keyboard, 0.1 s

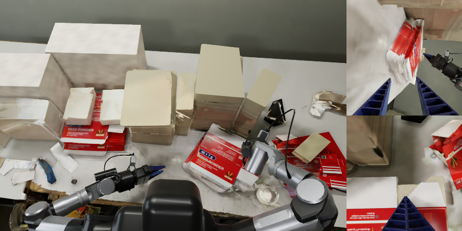R 402 1127 382, 28 84 46, 86 -1 -51, 0. L -56 1148 290, 86 31 41, 25 -95 21, 47. Camera 1242, 0 89 45, 100 0 0

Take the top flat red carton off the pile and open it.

R> a1 L> d10 f5 k2 q1 l2 x7
